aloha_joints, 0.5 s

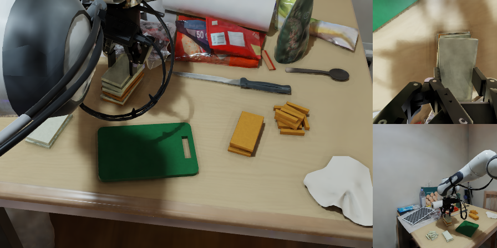R joints -2 54 -4 -70 4 123 14, 751 -62 74, -1 0 -100, 34 94 0, 46. Camera 22 -199 743, 66 -1 -75, 7 -99 8
[-0.031, 0.936, -0.074, -1.220, 0.077, 2.138, 0.236, 0.52]

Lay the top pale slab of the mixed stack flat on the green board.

[-0.030, 0.888, -0.075, -1.231, 0.076, 2.106, 0.235, 0.39]
